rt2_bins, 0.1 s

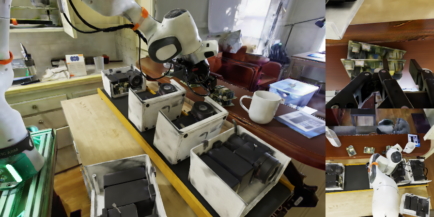R 752 -19 210, 56 8 -83, -14 99 0, 37. Camera 313 -607 496, 32 81 -49, 94 -35 3

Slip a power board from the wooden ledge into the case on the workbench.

0 128 128 128 128 128 128 149
